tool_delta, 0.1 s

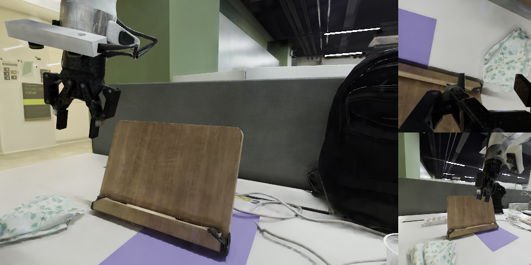R -236 59 453, -20 97 10, -97 -22 12, 65. Camera 315, 0 13 99, 100 -2 0

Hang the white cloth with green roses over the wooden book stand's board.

R450531578489509493491
